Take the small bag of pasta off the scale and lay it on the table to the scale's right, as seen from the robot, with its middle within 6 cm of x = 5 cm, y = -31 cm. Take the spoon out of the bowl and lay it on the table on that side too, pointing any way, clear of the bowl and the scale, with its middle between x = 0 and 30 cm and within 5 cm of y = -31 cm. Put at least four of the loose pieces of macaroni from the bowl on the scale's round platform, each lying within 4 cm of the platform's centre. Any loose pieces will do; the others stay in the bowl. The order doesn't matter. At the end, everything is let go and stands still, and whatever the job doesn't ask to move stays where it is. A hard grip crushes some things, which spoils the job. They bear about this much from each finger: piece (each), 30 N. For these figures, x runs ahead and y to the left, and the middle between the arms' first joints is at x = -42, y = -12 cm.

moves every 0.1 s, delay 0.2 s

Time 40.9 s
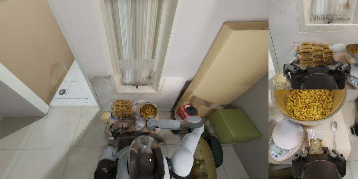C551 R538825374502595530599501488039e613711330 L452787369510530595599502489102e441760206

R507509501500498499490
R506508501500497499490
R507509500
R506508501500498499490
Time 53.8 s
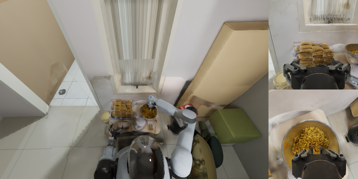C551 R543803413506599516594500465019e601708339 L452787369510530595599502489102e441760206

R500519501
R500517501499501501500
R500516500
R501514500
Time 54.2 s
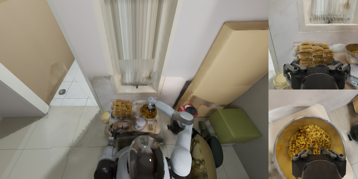C551 R544814413505599513593500463019e598716339 L452787369510530595599502489102e441760206

R501511500e496513498
R501509499e496513498
R498508499
R499507500499501500500
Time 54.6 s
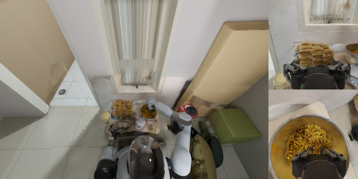C551 R544819414505599512593500463019e596719339 L452787369510530595599502489102e441760206

R499507501
R500506500
R500503500
hold
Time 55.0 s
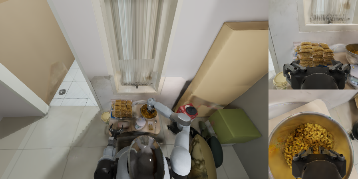C551 R544822414505599512592500462019e595721339 L452787369510530595599502489102e441760206

hold
hold
R500500500500500500486
R500500500500500500486
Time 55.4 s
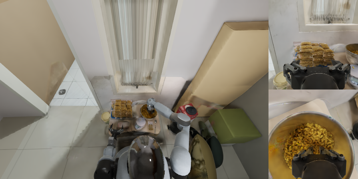C551 R544822414505599511592499461019e595721339 L452787369510530595599502489102e441760206

R500500500500500500491
hold
hold
hold
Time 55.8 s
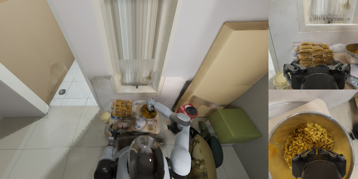C551 R544822414505599511592499462006e595721339 L452787369510530595599502489102e441760206

R500500500500500500506
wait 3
R500492500
R500484500
R499473502
R499466503
R499476503
R499489503
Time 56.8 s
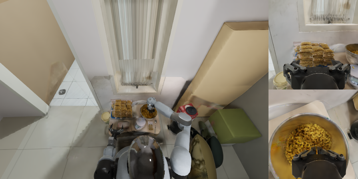C551 R544816413506599511592499462006e596719339 L452787369510530595599502489102e441760206

R500498500
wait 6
R499486500501502499500
R499473500503504498500
R490459496507506497500
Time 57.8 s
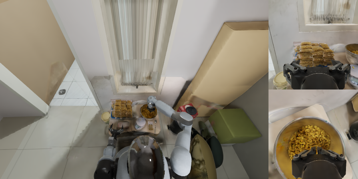C551 R544811413506599511592499461006e598717339 L452787369510530595599502489102e441760206

R483453488509509496500
R473468481508506496500
R470484478507504497500
R469495474505504497500
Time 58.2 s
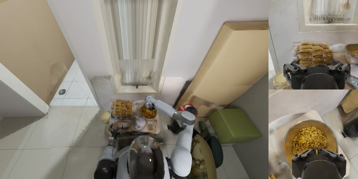C551 R541796410513597519586498450006e600713339 L452787369510530595599502489102e441760206

R481499483503502498500
R481502483503502498500e489490508
R479503479504504496500e483482512
R470502475504503496500
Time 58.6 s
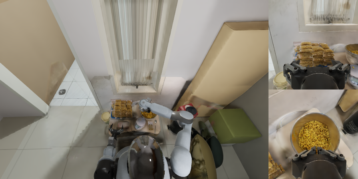C551 R532793402517595525583500444006e596712341 L452787369510530595599502489102e441760206

R482501484503501497500
R487512487502501497500e484492508
R485521486503503497500e478498508
R481526483503503497500
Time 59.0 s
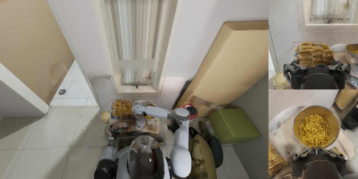C551 R523794395522593529579500439006e589707345 L452787369510530595599502489102e441760206

R490531490502501498500
R499538496
R504537499
R502527498
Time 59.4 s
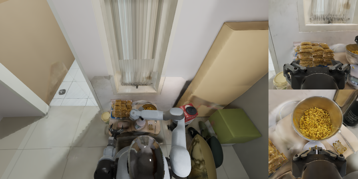C551 R518804390525591532578500437006e582709347 L452787369510530595599502489102e441760206

R501522499
R502520501
R503519500
R502516500
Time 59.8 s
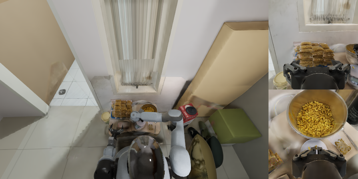C551 R518814391526591531577500437006e581715346 L452787369510530595599502489102e441760206

R501513500
R501511500
R501510500
R501510500
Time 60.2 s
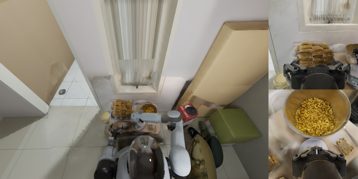C551 R519819391526592531577500436006e580718346 L452787369510530595599502489102e441760206

R501510499
R500509499
R500506500
R500503500
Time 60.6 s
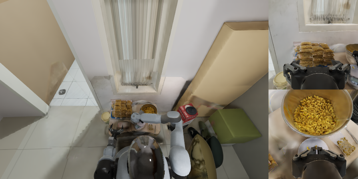C551 R519822391526592531577500436006e580719345 L452787369510530595599502489102e441760206

hold
hold
hold
hold
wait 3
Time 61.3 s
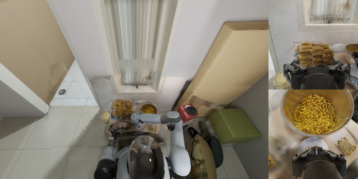C551 R519823391526591531577500437006e579720345 L452787369510530595599502489102e441760206

R500500500500500500515
R500499500500500500515
R499485499500504501511
R498471498499507502500
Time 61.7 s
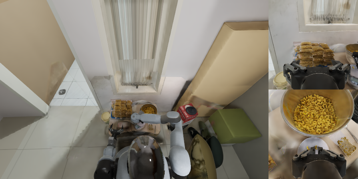C551 R519823391526591531577500437013e579719345 L452787369510530595599502489102e441760206

R494452500499510505500
R494441501498512506500
R504441510498515506500
R515446518499517507500
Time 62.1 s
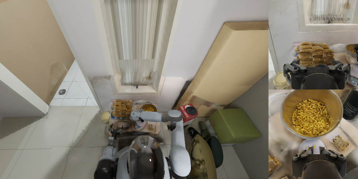C551 R519811389526593525570500428020e581714346 L452787369510530595599502489102e441760206

R527466525499515505500
R530483527500511504500
R531494524499510504500
R520496516499507503500
